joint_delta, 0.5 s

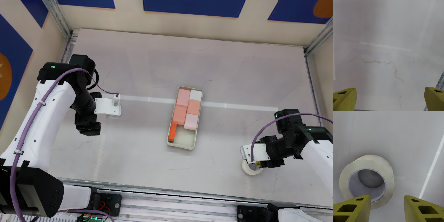R joints 4 77 48 -62 -10 -99, 200 -264 63, -3 17 -98, 97 23 1, 33. L joints 0 90 81 -84 1 80, 258 302 157, -5 -2 -100, -98 -19 6, 71. Camera 40 59 802, 38 2 -92, 8 -100 1

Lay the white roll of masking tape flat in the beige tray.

R495519500501480485499 L500500500500500500501
